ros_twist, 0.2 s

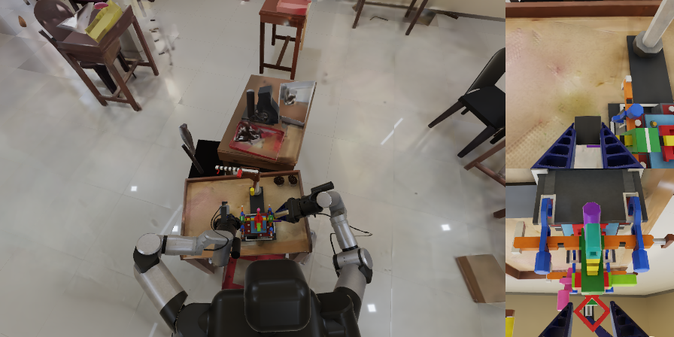R 430 -99 192, 1 70 -71, -100 1 -1, 32. L 436 138 201, 72 -2 -69, 0 -100 4, 21. Camera 51 19 1338, 50 -1 -87, -4 -100 -2

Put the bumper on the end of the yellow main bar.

right_twist: {linear: {x: 0.000, y: 0.000, z: 0.000}, angular: {x: 0.00, y: 0.00, z: 0.00}}
right_gripper: {position: 0.032}
left_twist: {linear: {x: -0.017, y: -0.016, z: -0.003}, angular: {x: 0.01, y: -0.01, z: -0.04}}
left_gripper: {position: 0.000}
